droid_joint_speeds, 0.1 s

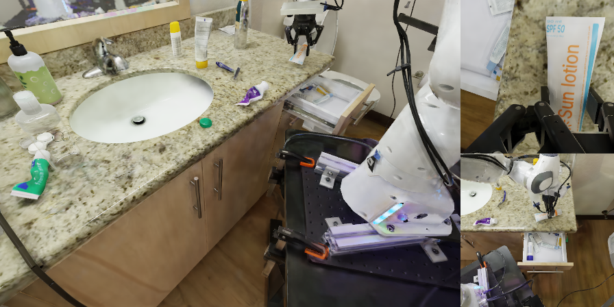R joints -42 31 -32 -109 8 129 30, 579 158 33, -6 -18 -98, 31 93 -19, 39. Camera -341 296 368, 69 8 -72, 17 -98 5

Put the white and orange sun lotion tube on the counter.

[-0.01, 0.09, 0.01, 0.04, 0.01, 0.02, 0.02, 0.99]
